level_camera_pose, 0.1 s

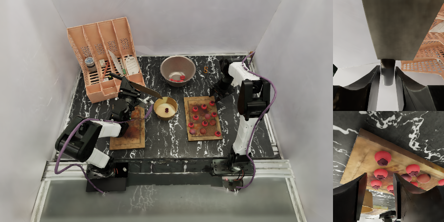R 263 900 578, -2 100 -1, 53 0 -85, 42. L -206 746 576, 12 -4 99, -31 95 8, 22. Camera 971, -1 88 48, 100 1 0
R566725394498600499553500415042 L449687394512496599469595508022

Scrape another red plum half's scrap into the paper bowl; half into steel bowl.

R567725394500600499554499416043 L448687394512496599469595508000
